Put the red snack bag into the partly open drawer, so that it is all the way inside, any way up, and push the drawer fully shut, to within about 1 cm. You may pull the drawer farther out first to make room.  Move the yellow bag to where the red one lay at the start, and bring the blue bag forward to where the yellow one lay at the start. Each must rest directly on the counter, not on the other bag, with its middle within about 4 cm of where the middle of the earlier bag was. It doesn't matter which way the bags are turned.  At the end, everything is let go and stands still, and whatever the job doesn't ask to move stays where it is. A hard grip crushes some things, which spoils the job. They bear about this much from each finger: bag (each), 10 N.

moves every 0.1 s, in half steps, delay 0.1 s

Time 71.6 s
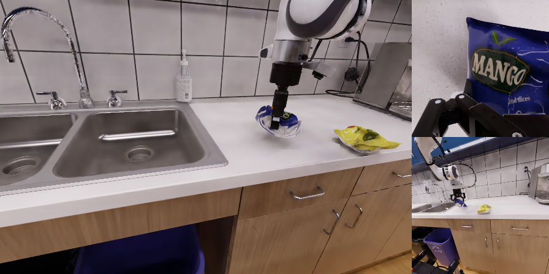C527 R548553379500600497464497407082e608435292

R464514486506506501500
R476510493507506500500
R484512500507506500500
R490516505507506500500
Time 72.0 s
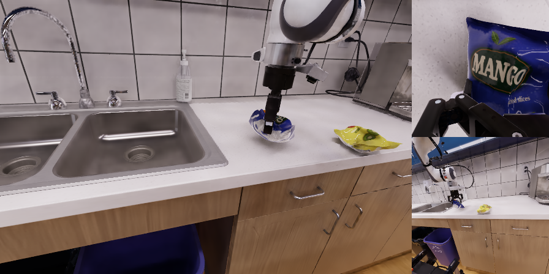C527 R544555376500600497464497407082e606435292

R492520509507506500500
R494522510507504500500
R494526513507504500500
R493528515507504500500
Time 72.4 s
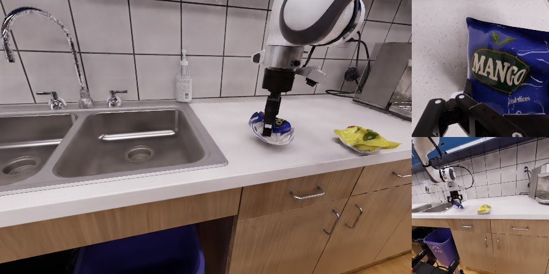C527 R544556375500600497464497407082e606435292

R492524516507504500500
R492520516507504500500
R492516516508504498500
R492512516508504498500
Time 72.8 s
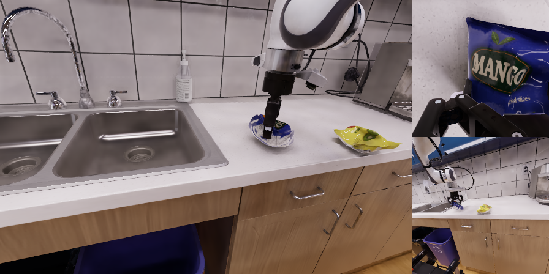C527 R544558375499600496463496407082e606436292

R492512516508504498500
R492512516508504498500
R493512515505502499500
R495508509
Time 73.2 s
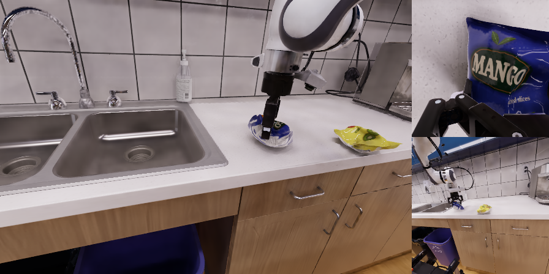C527 R543559376500600499462499407082e606436292

R498504508
R500500507
R500498504
R500498504
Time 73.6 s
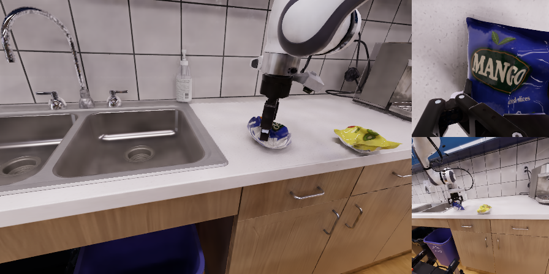C527 R543560377500600500462500408082e605437293

R498498503
hold
hold
hold
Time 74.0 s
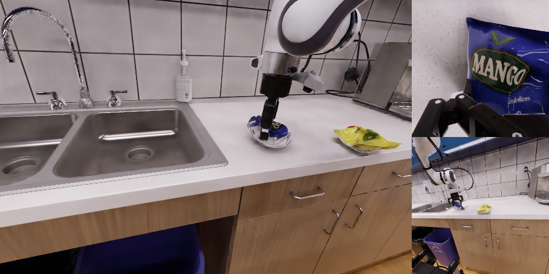C527 R543559377500600500462500408082e605437293

hold
hold
R501500498500500500505
R501498498500500500505
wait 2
